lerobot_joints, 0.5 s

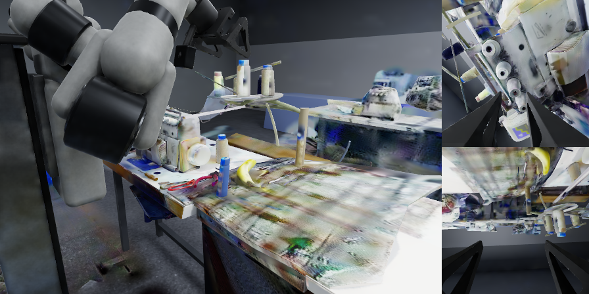R joints 38 70 117 -141 21 -68 -85, 275 -252 416, 78 2 -62, 0 100 4, 89. L joints -58 95 -108 -142 -52 43 4, 327 231 205, 87 -8 -49, -40 47 -79, 34. Camera -171 -732 388, 63 73 -28, 76 -65 0
{"right_j1.pos": 37.7, "right_j2.pos": 70.2, "right_j3.pos": 116.8, "right_j4.pos": -141.5, "right_j5.pos": 20.8, "right_j6.pos": -68.2, "right_j7.pos": -84.6, "right_grip.pos": 99, "left_j1.pos": -58.4, "left_j2.pos": 95.4, "left_j3.pos": -107.8, "left_j4.pos": -142.0, "left_j5.pos": -51.6, "left_j6.pos": 43.4, "left_j7.pos": 3.9, "left_grip.pos": 38}

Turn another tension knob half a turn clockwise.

{"right_j1.pos": 37.7, "right_j2.pos": 70.2, "right_j3.pos": 116.8, "right_j4.pos": -141.5, "right_j5.pos": 20.8, "right_j6.pos": -68.2, "right_j7.pos": -84.6, "right_grip.pos": 99, "left_j1.pos": -57.6, "left_j2.pos": 93.2, "left_j3.pos": -106.3, "left_j4.pos": -140.7, "left_j5.pos": -50.6, "left_j6.pos": 44.2, "left_j7.pos": 3.5, "left_grip.pos": 39}
